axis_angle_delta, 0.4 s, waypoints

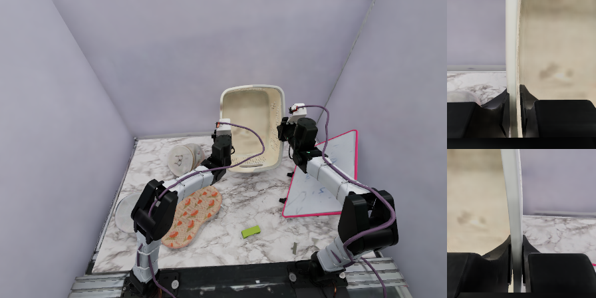R 522 -252 265, 99 8 -14, 8 -100 -3, 10. L 530 7 230, 100 -2 -3, -2 -100 3, 12. Camera -66 15 822, 65 -1 -76, -5 -100 -3

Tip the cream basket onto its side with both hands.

right position: 1.3 0.0 0.7; rotation: 0.05 -0.97 0.23 4.1; gripper: 0.0
left position: 0.7 0.2 0.7; rotation: 0.04 -0.91 0.42 4.4; gripper: 0.0
